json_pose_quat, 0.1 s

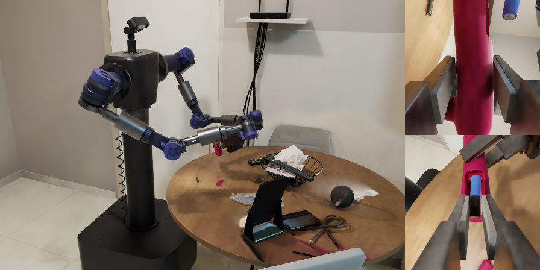R 416 49 168, -50 52 -69, 83 50 -23, 11. L 366 119 131, -55 -82 -17, 0 -20 98, 29. Camera 937 -1678 887, -32 88 -34, 94 34 0
{"right": {"position": [0.416, 0.049, 0.168], "rotation": [0.381, -0.489, -0.779, -0.094], "gripper": 0.011}, "left": {"position": [0.366, 0.119, 0.131], "rotation": [0.605, 0.743, -0.183, -0.221], "gripper": 0.029}}

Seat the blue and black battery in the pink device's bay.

{"right": {"position": [0.415, 0.051, 0.164], "rotation": [0.381, -0.486, -0.781, -0.096], "gripper": 0.000}, "left": {"position": [0.366, 0.118, 0.132], "rotation": [0.605, 0.743, -0.182, -0.221], "gripper": 0.000}}
